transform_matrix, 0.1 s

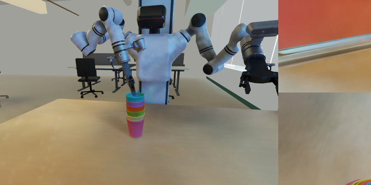R 297 -69 180, 4 29 -96, 93 34 14, 3. L 431 325 248, 81 -22 -55, -27 -96 -3, 64. Camera 835 38 341, -95 -15 -28, -15 99 0
right matrix: -0.366 0.930 0.041 0.297 0.896 0.340 0.287 -0.069 0.253 0.141 -0.957 0.180; gripper: 0.003
left matrix: 0.520 -0.274 0.809 0.431 -0.171 -0.961 -0.216 0.325 0.837 -0.026 -0.546 0.248; gripper: 0.064

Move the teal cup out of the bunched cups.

right matrix: -0.365 0.930 0.040 0.297 0.896 0.339 0.288 -0.070 0.254 0.141 -0.957 0.189; gripper: 0.000
